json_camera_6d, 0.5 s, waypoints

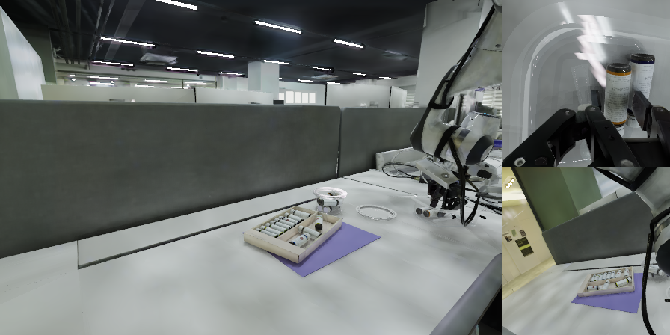R 652 150 867, -4 87 49, -10 -49 86, 32. Camera 361, -1 -98 -21
{"arm": {"position": [0.652, 0.150, 0.867], "rotation": [-0.995, 0.017, -0.101, -0.097, -0.493, 0.865], "gripper": 0.032}}

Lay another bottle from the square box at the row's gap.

{"arm": {"position": [0.653, 0.154, 0.869], "rotation": [-0.995, 0.029, -0.099, -0.101, -0.500, 0.860], "gripper": 0.032}}
